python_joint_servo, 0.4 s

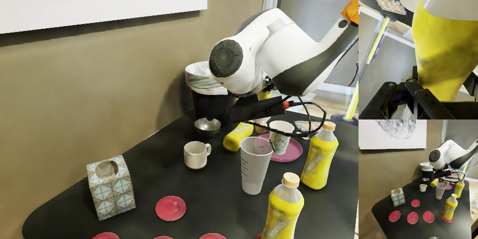R joints 22 7 -8 -136 -68 112 118, 495 -92 295, 15 -86 -49, 88 34 -32, 60. Camera 219 573 564, 61 -65 -46, -75 -66 -5
arm.servo_j([0.378, 0.118, -0.148, -2.382, -1.192, 1.959, 2.052])
arm.gripper.move(0.060)

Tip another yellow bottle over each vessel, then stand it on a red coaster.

arm.servo_j([0.383, 0.152, -0.146, -2.360, -1.201, 1.939, 2.091])
arm.gripper.move(0.021)
